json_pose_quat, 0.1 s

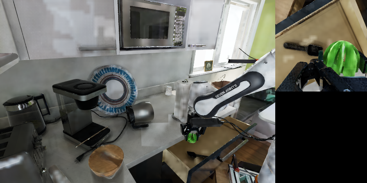R 311 -163 36, -2 2 -100, 89 46 0, 60. Camera 324 535 568, 40 -84 -36, -90 -43 0
{"arm": {"position": [0.311, -0.163, 0.036], "rotation": [0.013, -0.518, -0.855, -0.006], "gripper": 0.060}}

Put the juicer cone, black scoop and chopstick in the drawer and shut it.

{"arm": {"position": [0.295, -0.171, -0.002], "rotation": [0.001, -0.517, -0.856, 0.000], "gripper": 0.020}}
